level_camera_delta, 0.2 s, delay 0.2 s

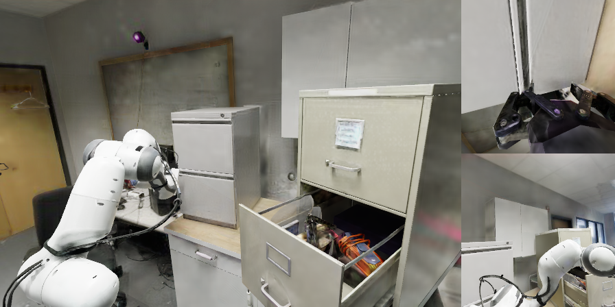R -320 491 1271, 38 42 82, -18 91 -38, 88. Camera 768, -1 25 97, 100 4 0

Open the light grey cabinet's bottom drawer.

R515501530499500500500
